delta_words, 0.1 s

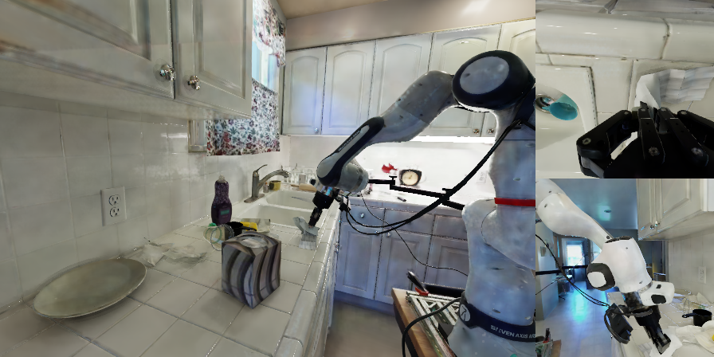R 183 342 853, -32 94 11, -32 1 -95, 5. Camera 383, 0 16 99, 100 -3 0

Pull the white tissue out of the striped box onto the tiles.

R close 1
